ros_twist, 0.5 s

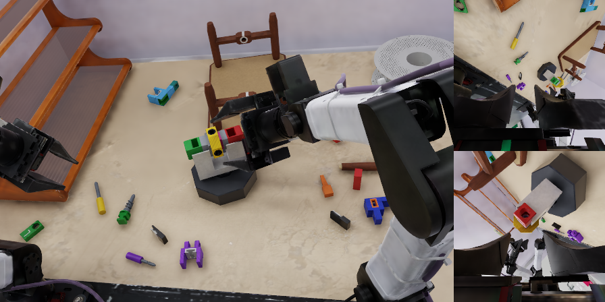R 278 -29 145, 36 70 -61, -66 -28 -70, 77. L 165 245 187, 43 -11 -90, 80 -42 44, 45. Camera -250 -196 701, 65 21 -73, 14 -98 -16

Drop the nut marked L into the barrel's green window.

right_twist: {linear: {x: 0.000, y: 0.000, z: 0.000}, angular: {x: 0.00, y: 0.00, z: 0.00}}
right_gripper: {position: 0.076}
left_twist: {linear: {x: 0.000, y: 0.067, z: -0.047}, angular: {x: -0.05, y: 0.19, z: 0.68}}
left_gripper: {position: 0.045}
